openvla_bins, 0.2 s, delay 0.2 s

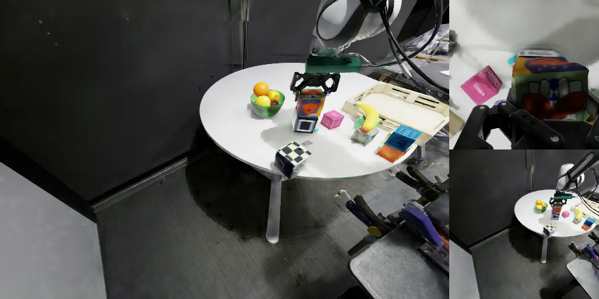R 317 -181 651, 7 70 71, -98 -10 20, 88. Camera 487, -8 -70 -71

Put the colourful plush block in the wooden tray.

128 128 128 128 128 128 255
